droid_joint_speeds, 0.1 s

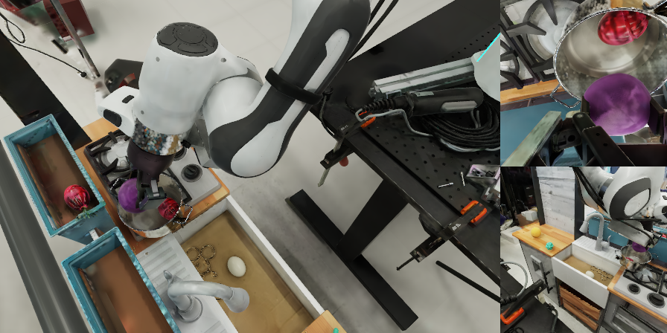R joints -18 59 1 -86 4 172 -9, 758 -234 247, 42 -11 -90, 22 97 -1, 56. Camera 741 117 815, -29 -42 -86, -83 56 0

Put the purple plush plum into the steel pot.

[0.01, 0.29, 0.00, 0.28, -0.01, 0.02, 0.01, 0.82]
